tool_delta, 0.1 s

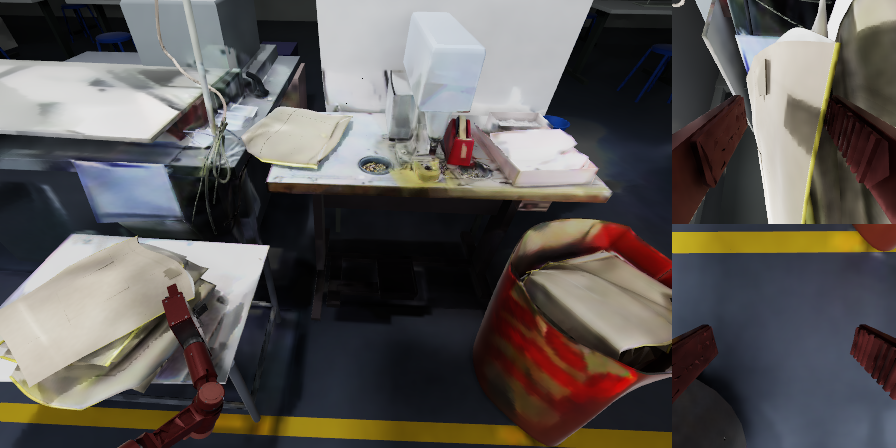R 416 970 70, 2 96 28, 100 -1 -4, 92. L -404 696 476, -55 9 83, 5 100 -8, 51. Base. Head 0 42. Camera 580, 0 68 73, 100 -1 0

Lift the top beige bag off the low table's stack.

R500500500500500500500 L500500500500500500493 B500500500
